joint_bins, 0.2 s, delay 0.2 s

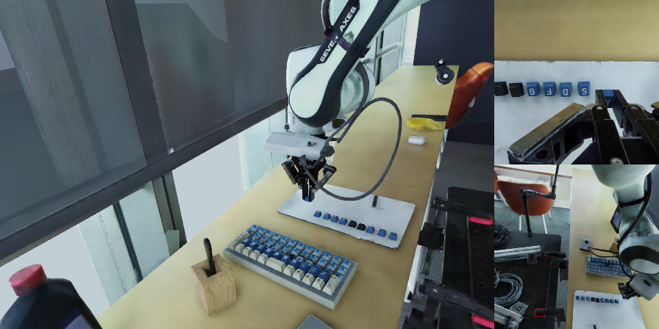R joints 7 43 -11 -106 14 148 78, 628 -42 62, 0 0 -100, 100 -2 0, 15. Camera 352 557 450, 56 -72 -41, -81 -57 -9

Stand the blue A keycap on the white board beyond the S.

128 131 128 129 129 129 127 0
